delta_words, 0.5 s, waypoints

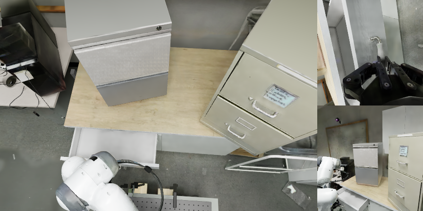R -316 1380 116, 30 66 69, -24 75 -62, 16. Camera 1299, -1 93 37, 100 1 0

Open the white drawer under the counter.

R left 4 up 1 near 38 cw 2 tipleft 1 close 15
